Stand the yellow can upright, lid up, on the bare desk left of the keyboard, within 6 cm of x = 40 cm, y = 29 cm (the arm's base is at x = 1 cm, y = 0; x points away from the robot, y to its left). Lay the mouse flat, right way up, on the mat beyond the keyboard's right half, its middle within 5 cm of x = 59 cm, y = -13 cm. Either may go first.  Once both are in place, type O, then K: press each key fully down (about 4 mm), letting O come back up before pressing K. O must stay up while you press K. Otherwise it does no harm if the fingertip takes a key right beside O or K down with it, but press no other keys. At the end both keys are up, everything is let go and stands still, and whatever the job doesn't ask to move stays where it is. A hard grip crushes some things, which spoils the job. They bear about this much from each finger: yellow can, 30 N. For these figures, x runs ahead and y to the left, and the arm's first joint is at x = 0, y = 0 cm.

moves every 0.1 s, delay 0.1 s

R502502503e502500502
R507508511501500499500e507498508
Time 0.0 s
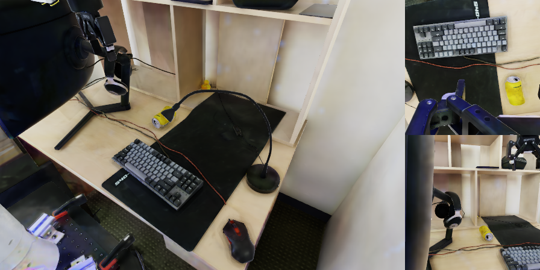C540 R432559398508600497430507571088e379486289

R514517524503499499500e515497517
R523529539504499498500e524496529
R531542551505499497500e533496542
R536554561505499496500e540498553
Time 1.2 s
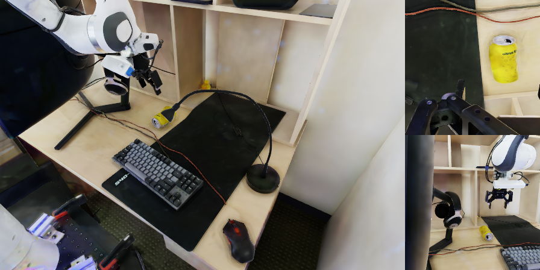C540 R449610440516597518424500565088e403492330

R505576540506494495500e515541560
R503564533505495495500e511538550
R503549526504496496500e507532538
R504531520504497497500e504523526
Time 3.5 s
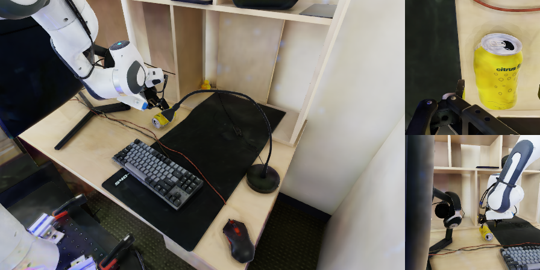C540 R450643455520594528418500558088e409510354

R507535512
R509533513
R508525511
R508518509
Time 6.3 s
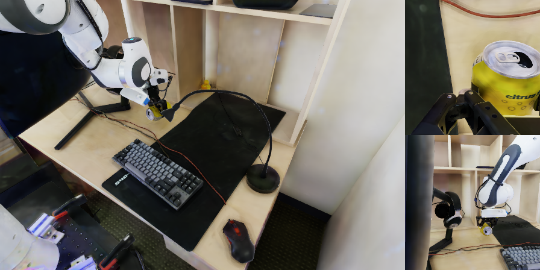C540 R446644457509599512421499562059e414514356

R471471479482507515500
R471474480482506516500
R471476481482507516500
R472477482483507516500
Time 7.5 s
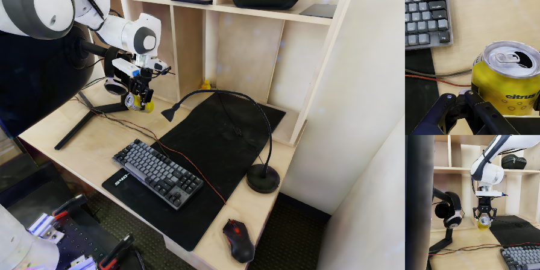C540 R428629446473593477431498572059e416515356

R497498498498502500500
R498498499
hold
hold
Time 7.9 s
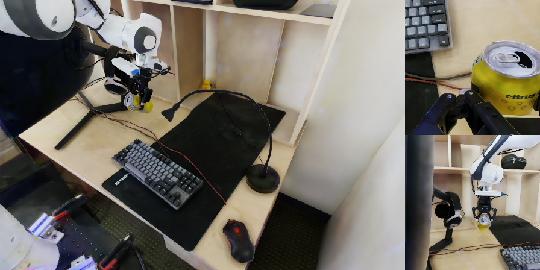C540 R428628445472593476432498573059e416515356

hold
hold
hold
R494504495498501503500e500502502
R478515481492504510500e503507505
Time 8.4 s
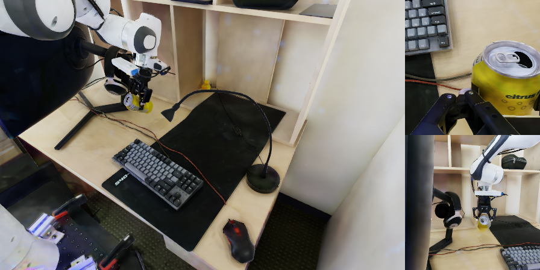C540 R427628445471592475432499574059e417516357

R457526464485508519500e507515509
R438535449478511528500e511523513
R424534440473514535500e515529515
R420525440471515538500e516532515
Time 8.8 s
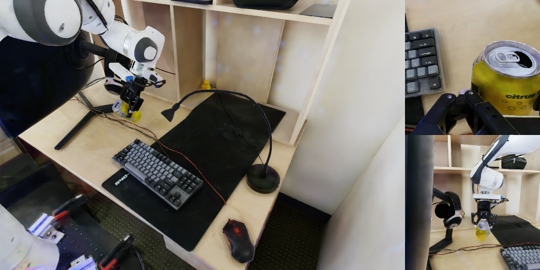C540 R412633435451579464438497579059e418519359

R426512449473515538500e517531513
R440500462478514533500e515526509
R461494475484511524500e511517505
R481494486491507513500e507508501
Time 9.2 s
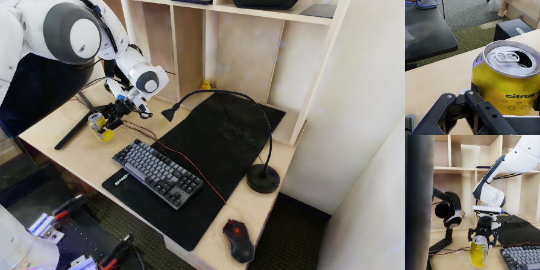C540 R387638419419539456452499588059e422529363

R495494493496504505500
R501495496498502501500
R502495497
R503496497
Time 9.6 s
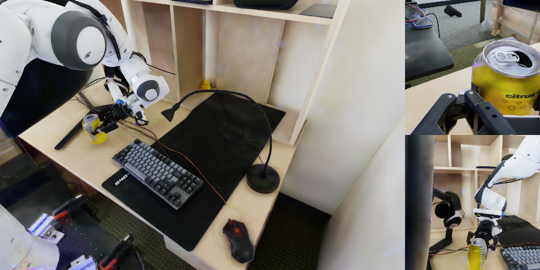C540 R385637418417534456454499589059e423531364

R503496497
R503497497
R502497497
R501498497
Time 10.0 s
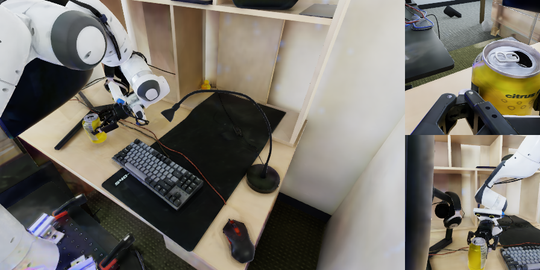C540 R386637419416534457454500589059e423531364

R500499496
R499500497
R499501498
hold
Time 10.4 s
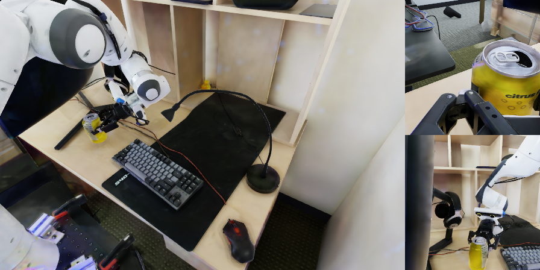C540 R386636418416534457455501589059e423530363

hold
hold
hold
hold
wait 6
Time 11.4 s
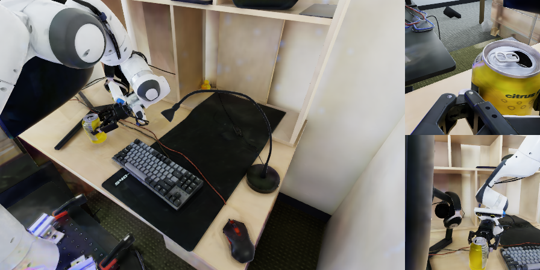C540 R386636418416534457455501589059e423530363

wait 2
R499507500
R499513500
R499518500
R499522499
R499522499
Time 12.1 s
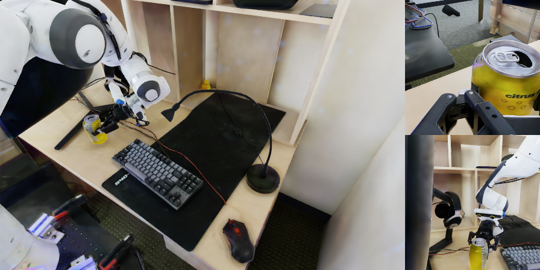C540 R386638418416535458455501590059e423531364

R499520499
R500516500
R501512502
R501509502
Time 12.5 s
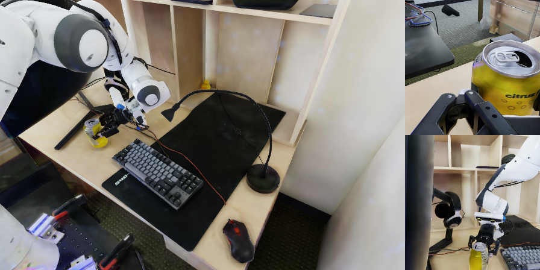C540 R385642417416534458456501590059e424533364

R501508503
R501507503501499501529
R501507503501499501529
R501507503501499501526
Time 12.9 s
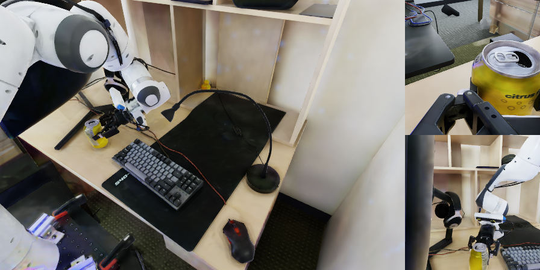C540 R386642417416534458456501590071e424533365

R501507503501499501517
R501505502500499501506
R501503501
hold
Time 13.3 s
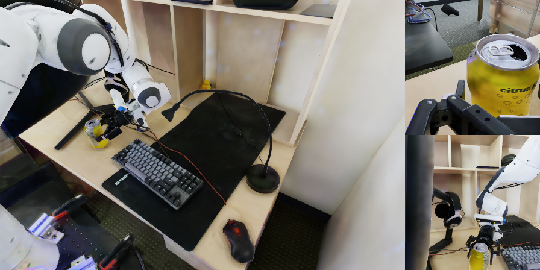C540 R386644418416534458456500590088e424535365

R501498499
R501496498
R501496498
R501496497
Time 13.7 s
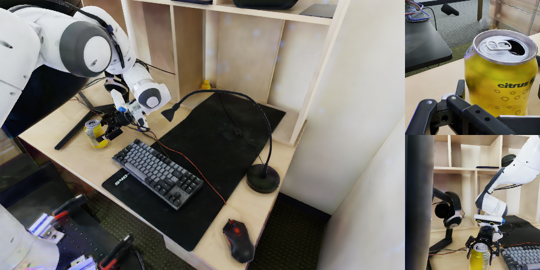C540 R386645418416534458455500589088e424536366

R500497497
R507489501
R513481505
R522465509
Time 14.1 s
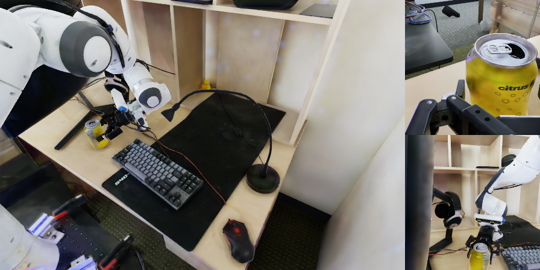C540 R386643418416533458455499589088e424536365

R528452512
R532439507500502496500
R534431501501504494500
R536432484501507491500
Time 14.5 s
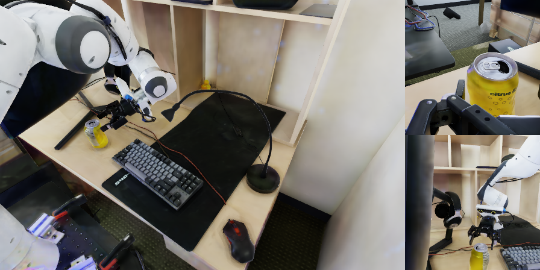C540 R393631422416533458455498589088e425532363

R536435469502510488500
R534441453502512486500
R531445442502514484500
R529451437503516482500
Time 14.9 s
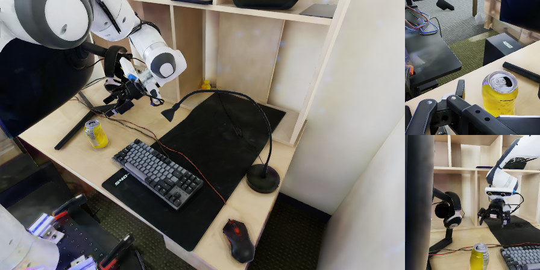C540 R408610416416543466462499593088e423513350

R528455435503518481500
R527458435502519482500
R527460435502520482500
R528463437501521483500
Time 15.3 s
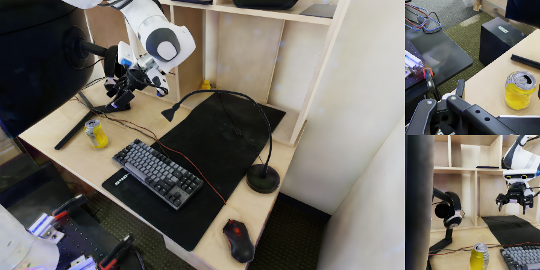C540 R419594400419556480477501597088e415496330

R529464439501521484500
R531465441501522485500
R532466443501523486500
R533467444500524487500
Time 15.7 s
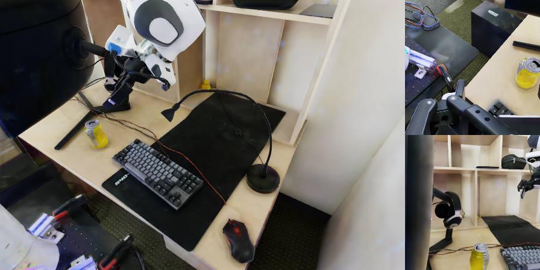C540 R429582385424564494493501600088e406488313

R534467445500524488500
R534467447500525489500
R534466447500525491500
R534465448500525492500
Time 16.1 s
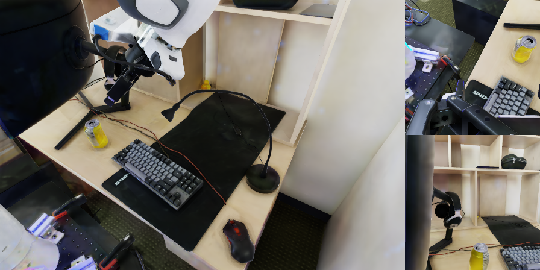C540 R442570370432572512516499599088e396485298

R535465448500525493500
R536465449500526493500
R537464451500526493500
R539462452501527493500
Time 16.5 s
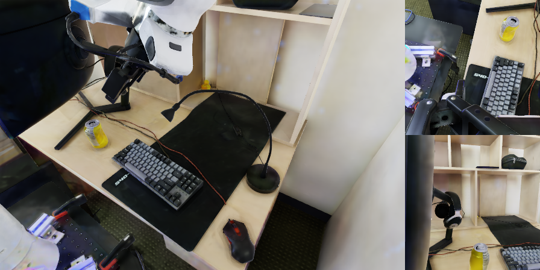C540 R455558355442576530539494592088e387485289

R541461453501527494500
R528473467500519496500
R515486481499512498500
R505498495498506500500
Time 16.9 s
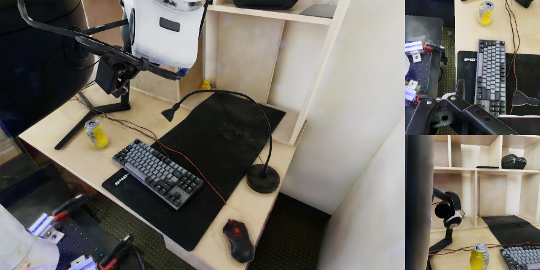C540 R466547342456578545558487580088e381486285

R501504501497503501500
R500505502497502501500
R500505502497502501500
R501505501497502501500
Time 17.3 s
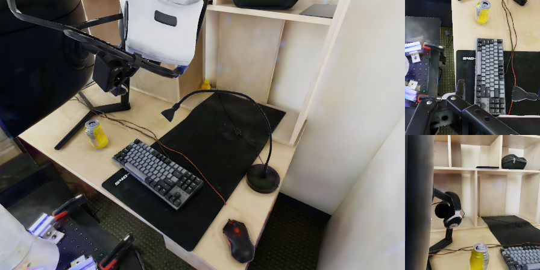C540 R466546341457578545560488579088e380486284

R501505500
R502504498
R502502498
R502501498
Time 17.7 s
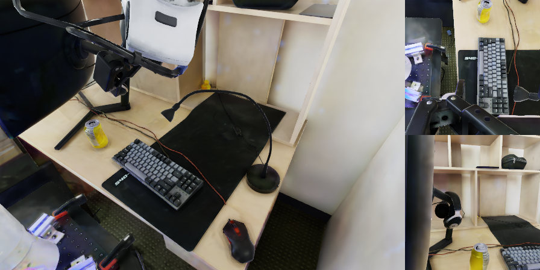C540 R466547341456579544562491578088e380486285

hold
hold
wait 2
R504504502e501500501
R516514503499503498500e508498505
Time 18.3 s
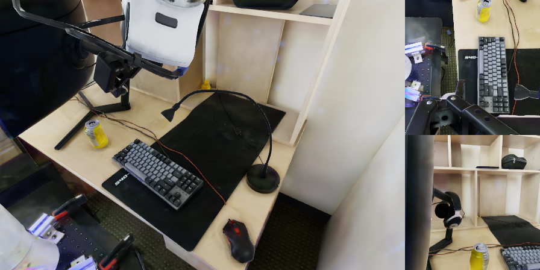C540 R467547341457579544562490578088e381486286

R534531504496508498500e519497512
R552551503493512498500e533495521
R568571500490516498500e548495528
R579590495488519499500e562498534
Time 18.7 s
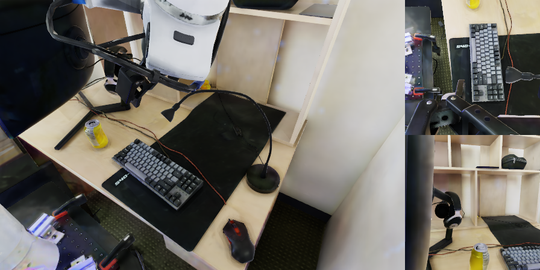C540 R477555342465582545568490573088e385485288

R584604488486521499500e572502536
R584615480485522498500e579509535
R558584485490516499500e559509525
R552586480490516499500e560514521
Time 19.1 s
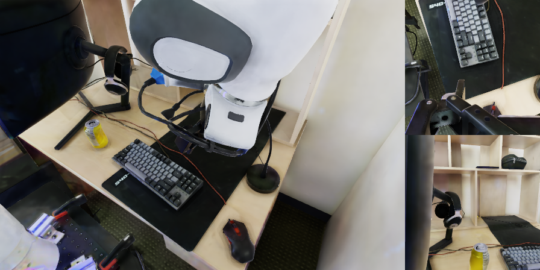C540 R503590336478590537583497556088e405486298

R551589475490518498500e560519518
R551599467488519496500e565525518
R544606462488519497500e568530516
R534603461489517497500e565534513
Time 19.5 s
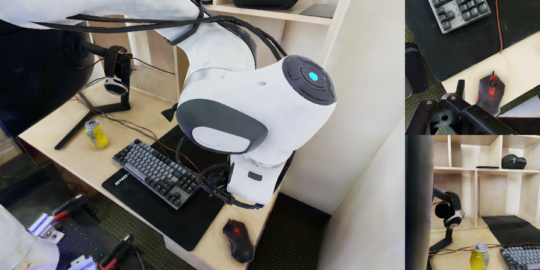C540 R517617326488595528591499542088e423492303

R525590466491515498500e556533510
R517570474493512498500e543528506
R512544484496509498500e528520504
R510521495498506499500e515511502
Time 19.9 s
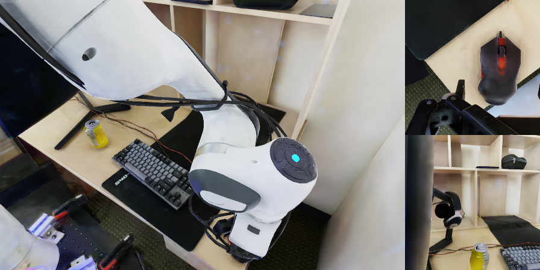C540 R522641316492598520595501532088e436499306

R509504501500504499500
R508496504501503499500
R507495504501503499500
R506496503
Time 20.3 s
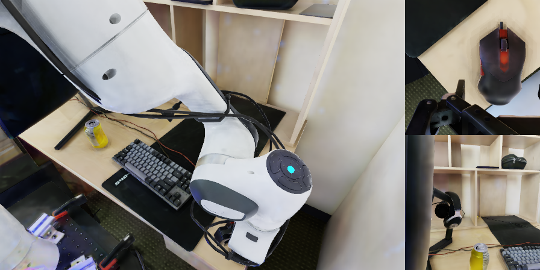C540 R523645315493598519595501530088e440502306

R504496502
R504497502
R502498502
R501499501
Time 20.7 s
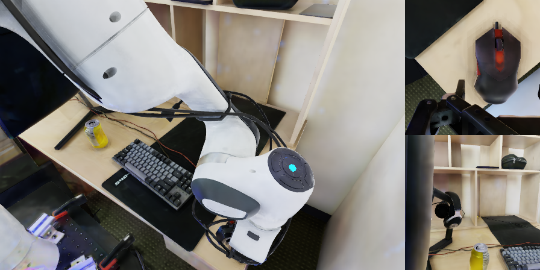C540 R524645315494598519596500528088e440502306

hold
hold
hold
R499508503501498500500
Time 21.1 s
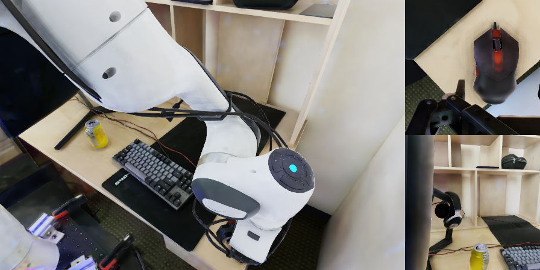C540 R524644316494598520596500527088e440502306

R500516505501497500500
R500523506500497500500
R501528505500497500500
R502527503499497500500
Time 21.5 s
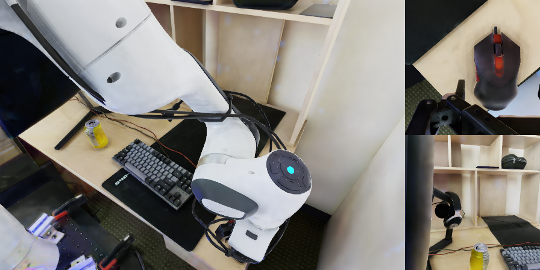C540 R523647318494598521596500527088e441503307

R503524502500497499500
R503520500500497499500
R503517500500497499500
R503515499500497499500
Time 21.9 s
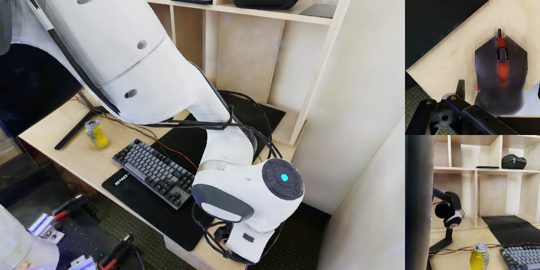C540 R523653319493598520596501528088e444506308

R504514500500497499500
R503514500
R503512500
R503511499
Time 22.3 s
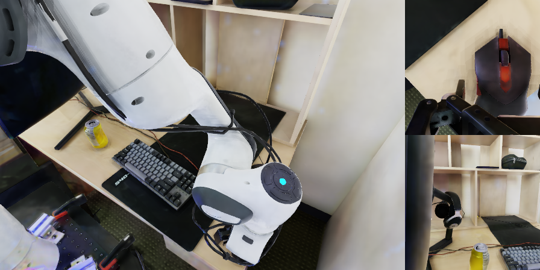C540 R523656319493598520596501528088e446507308

R503508499
R503506498
R503505498500498499460
R503505498500498499460
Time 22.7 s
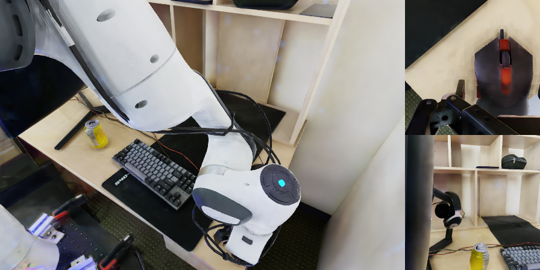C540 R523657320493598520596501528085e446508308

R503505498500497499460
R502505498500498499460
R502504498500498499460
R501504499499499499460
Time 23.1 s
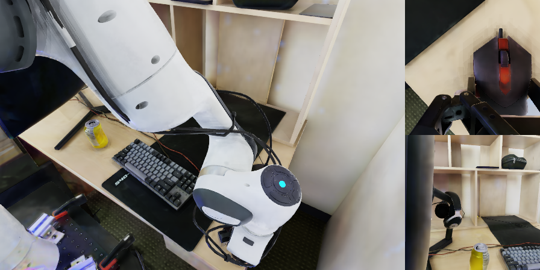C540 R523657319493598521596500530067e447508308

R501505499499499500460
R500505499
R500505499
R500505499
R500505499
R500505499
R500505499
R500505499
R500505499
R500504499
R500504499
R500505499
R500505499
R501492499
R502480500
R506460503498496500490
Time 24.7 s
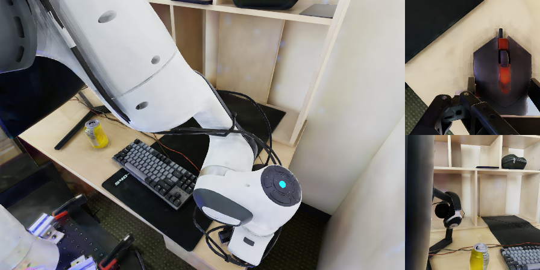C540 R524657319494598521595500530067e446508308

R508442506497494500490
R509423510497491500490
R510411514496490500490
R503430510496493501490
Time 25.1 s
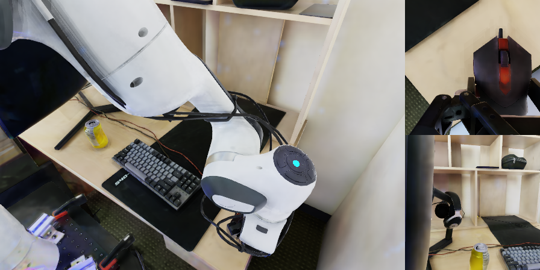C540 R529645321495598519593497537067e443505308

R504431510495492501490
R505432510494491502490
R510426512494488501490
R515420514493487500490
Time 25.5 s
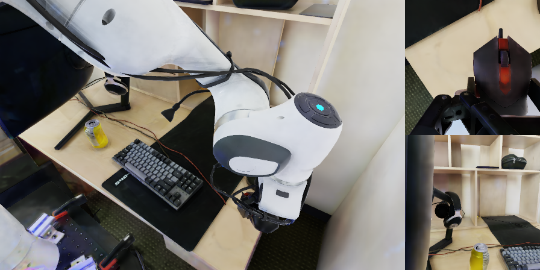C540 R535624327495599516587496549067e435499308

R517416516493486500490
R516416518492485499490
R515418521492484499490
R514421524492483498490
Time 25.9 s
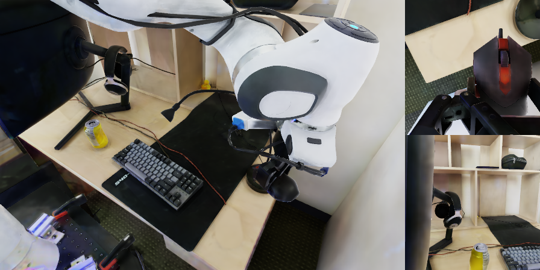C540 R542604333496599512580496560067e432497309

R512423528492481497490
R511425532492480497490
R507428537491480496490
R505431542491480495490
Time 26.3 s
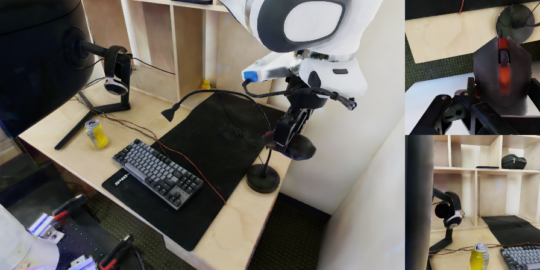C540 R547582343500600507566495575067e431497311

R501438549491479495490
R498444553491479494490
R494448556491479493490
R491450556491479492490
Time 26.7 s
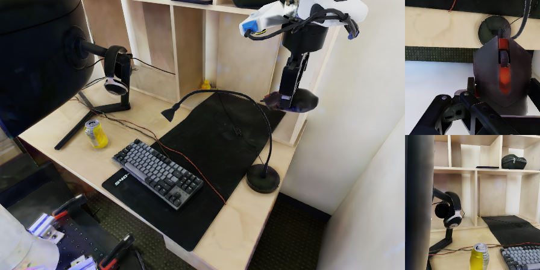C540 R547563363507600503545494589067e430498316

R487450555491480492490
R483449554491480491490
R479449553492481490490
R476448552493481490490
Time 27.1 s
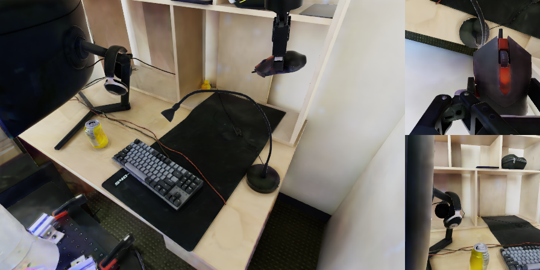C540 R544552381515599501526495596067e429498320

R472448550493482489490
R469448548494482489490
R476460529494488492490
R484472510495494495490
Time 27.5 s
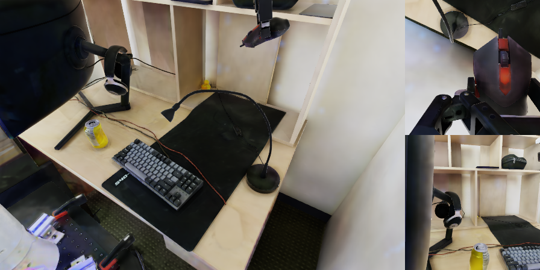C540 R536540400525597503505495600067e426498325

R493483494495499497490
R497488486496501498490
R497489486496501499490
R497490487496501499490
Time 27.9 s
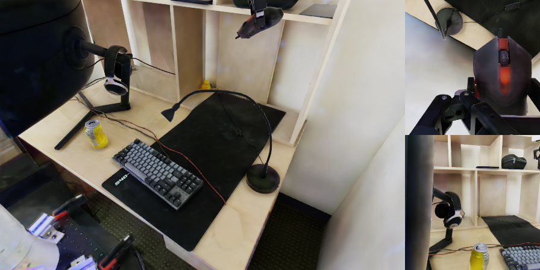C540 R534537403527596503501496600067e425498326

R496490489497501499490
R496492493
R496495497
R497498500
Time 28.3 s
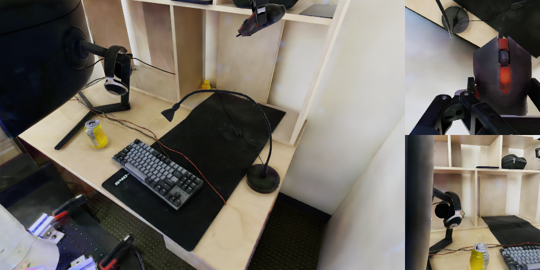C540 R534534400528596501502499600067e425497325

R498501501
R499503501
R500503501
R500503500
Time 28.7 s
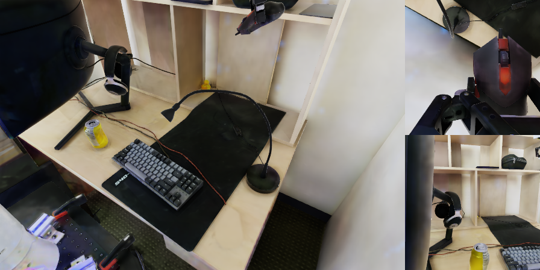C540 R533533400528596500502499600067e424497325

R501503500
R501502501
hold
hold
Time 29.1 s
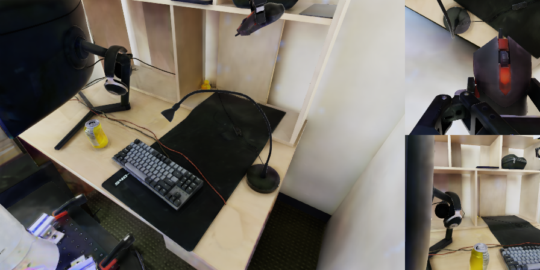C540 R533534400528596500502499600067e424497325

hold
R500514506499498501490e502502503
R498551517498492506490e508508509
R493603530495483512490e515516518
R483659539494474519490e523526528
R487632531496479516490e520523524
